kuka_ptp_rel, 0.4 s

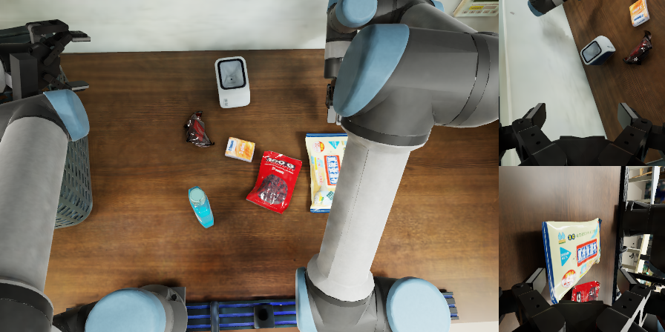R joints -189 -50 83 -66 -95 87, 459 -203 92, -84 4 -54, -54 2 84, 85. L joints -164 -96 125 -150 -136 127, 465 341 337, 55 -58 -60, -56 27 -78, 85. Camera 19 57 894, 37 -4 -93, -4 -100 2

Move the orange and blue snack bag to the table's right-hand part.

R: PTP_REL {A1 -0.01, A2 1.84, A3 1.00, A4 -2.84, A5 -0.01, A6 -0.01}
L: GRIP(85.0)
